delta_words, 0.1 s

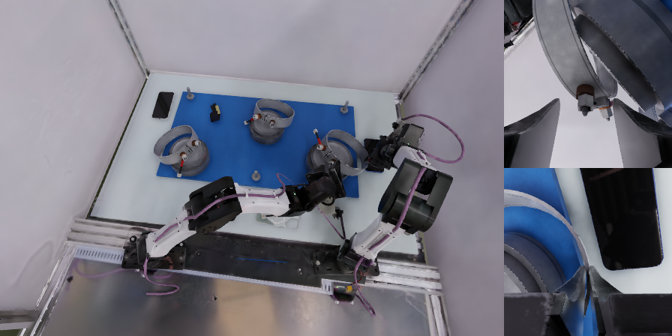R 417 880 499, -3 81 59, 87 30 -38, 5. L 255 824 439, 65 39 66, -64 75 18, 57. Camera 937, -1 88 47, 100 1 0

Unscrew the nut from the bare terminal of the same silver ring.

R right 0 tipaway 0 close 5 L close 40
